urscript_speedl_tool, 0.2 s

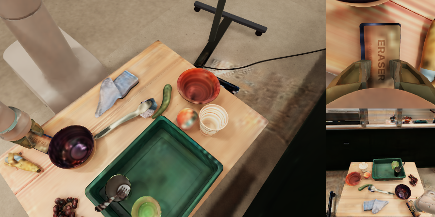R -438 694 232, 11 99 -8, -37 -3 -93, 56. Camera 719, 0 89 46, 100 0 0

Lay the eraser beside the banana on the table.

speedl(in_tool([0.000, -0.001, 0.002, 0.00, 0.00, 0.00]), a=5)
rq_move(229)
